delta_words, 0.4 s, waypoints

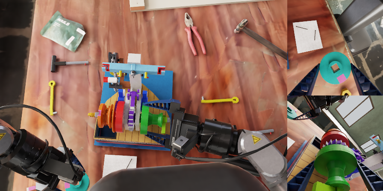R 9 639 181, -95 16 28, 6 -76 65, 90. L -195 708 12, 49 81 -33, -30 -19 -93, 70. Camera 775, 0 93 37, 100 0 0

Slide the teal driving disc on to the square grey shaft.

R right 1 near 1 tipnear 1 close 16 L left 2 up 19 away 37 tipnear 21 ccw 27 close 15
